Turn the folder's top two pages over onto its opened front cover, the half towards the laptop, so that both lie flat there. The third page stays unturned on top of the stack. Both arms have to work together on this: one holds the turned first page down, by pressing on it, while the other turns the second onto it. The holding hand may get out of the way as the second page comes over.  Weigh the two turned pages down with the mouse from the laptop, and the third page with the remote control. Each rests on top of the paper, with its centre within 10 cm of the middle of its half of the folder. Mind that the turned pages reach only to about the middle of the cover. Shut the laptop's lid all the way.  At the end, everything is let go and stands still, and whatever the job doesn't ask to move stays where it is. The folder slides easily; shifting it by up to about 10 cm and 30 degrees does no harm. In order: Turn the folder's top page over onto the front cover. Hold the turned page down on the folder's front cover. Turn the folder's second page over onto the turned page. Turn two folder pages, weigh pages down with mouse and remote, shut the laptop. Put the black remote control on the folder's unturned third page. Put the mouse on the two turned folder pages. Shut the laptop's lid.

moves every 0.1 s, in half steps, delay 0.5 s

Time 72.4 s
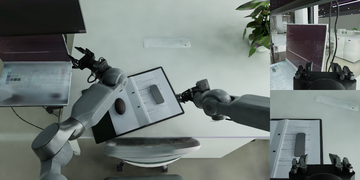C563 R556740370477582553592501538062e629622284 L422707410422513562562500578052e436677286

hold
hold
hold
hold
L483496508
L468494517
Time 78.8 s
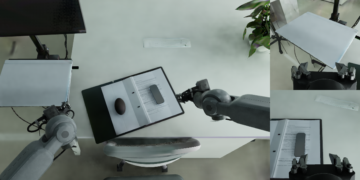C563 R556740370477582553592501538062e629622284 L410721342456569558580501560079e387674228

L500488504
L500490504
L500494502
hold
hold
hold
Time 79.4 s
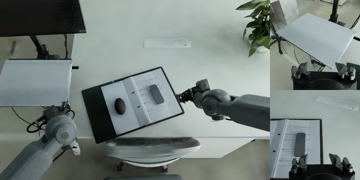C563 R556740370477582553592501538062e629622284 L411719342456568558580500560079e387674228

hold
hold
hold
hold
hold
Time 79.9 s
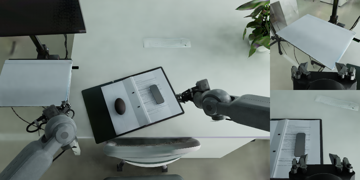C563 R556740370477582553592501538062e629622284 L411718342456568559580500560079e387674228

hold
hold
hold
hold
hold
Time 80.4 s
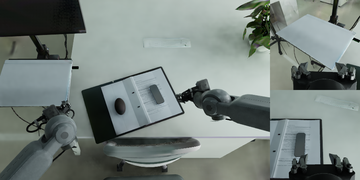C563 R556740370477582553592501538062e629622284 L411718342456568559580500560079e387674228

hold
hold
hold
hold
hold
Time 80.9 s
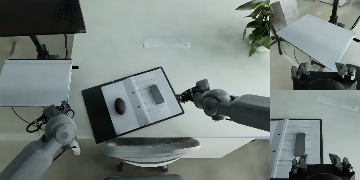C563 R556740370477582553592501538062e629622284 L411718342456568559580500560079e387673228

done
